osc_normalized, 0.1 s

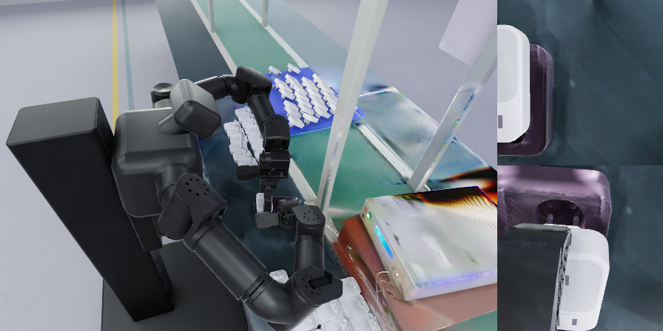R 351 0 54, 12 70 -70, 11 69 71, 0. L 288 8 83, -1 0 -100, 26 97 0, 82. Camera 22 -679 1002, 20 69 -70, 96 -28 0

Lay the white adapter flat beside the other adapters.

[0.003, -0.060, 0.041, 0.041, 0.002, -0.015, 1.00, 0.005, 0.003, 0.044, -0.090, 0.028, 0.017, -0.30]
